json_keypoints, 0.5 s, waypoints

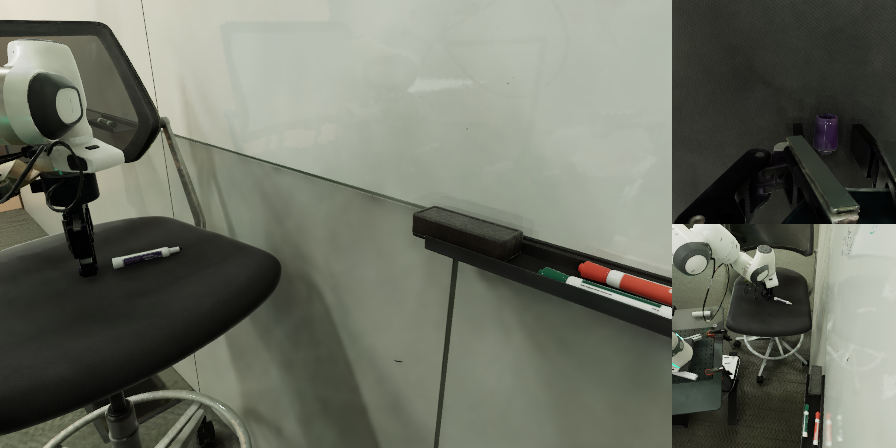R 471 360 -7, 0 0 -100, 47 89 0, 41. Camera 155 -373 336, 76 54 -37, 58 -82 -1
{"arm": {"points": [470.9, 360.5, 112.9, 456.4, 333.5, -7.1, 484.6, 387.1, -7.2]}}

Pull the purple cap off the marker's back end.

{"arm": {"points": [470.9, 360.7, 112.0, 465.9, 351.7, -8.0, 475.5, 369.8, -8.0]}}
